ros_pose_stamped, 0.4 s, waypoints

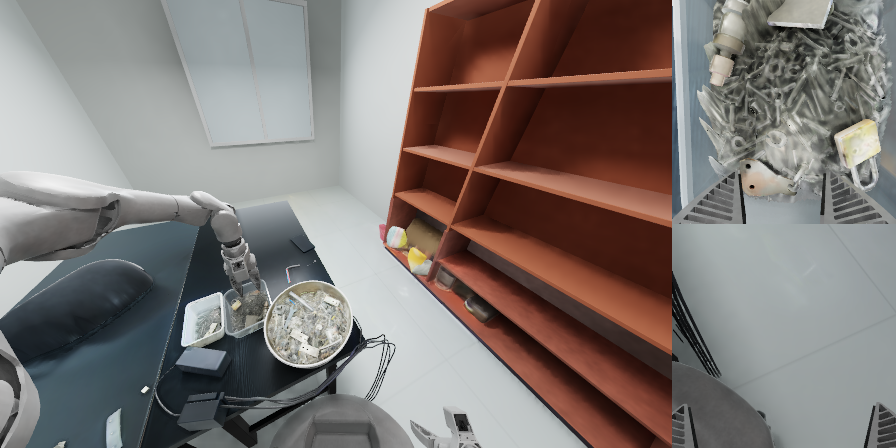R 203 -283 -177, 50 -2 -87, 0 -100 2, 119. L 530 369 46, -1 1 -100, -50 87 1, 55. Base. Camera 48 23 675, 84 1 -54, 1 -100 0
right_pose: {position: {x: 0.2028, y: -0.2829, z: -0.1771}, orientation: {x: 0.966, y: 0.001, z: 0.258, w: 0.009}}
right_gripper: {position: 0.1190}
left_pose: {position: {x: 0.5296, y: 0.3693, z: 0.0460}, orientation: {x: 0.256, y: -0.967, z: -0.006, w: 0.003}}
left_gripper: {position: 0.0549}
base: {forward: 0.0000, left: 0.0000, turn_left: 0.000}

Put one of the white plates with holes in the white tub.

right_pose: {position: {x: 0.2030, y: -0.2829, z: -0.1771}, orientation: {x: 0.966, y: 0.002, z: 0.258, w: 0.010}}
left_pose: {position: {x: 0.5253, y: 0.3567, z: 0.1160}, orientation: {x: 0.264, y: -0.964, z: -0.006, w: 0.005}}
left_gripper: {position: 0.0566}
base: {forward: 0.0000, left: 0.0000, turn_left: -0.001}
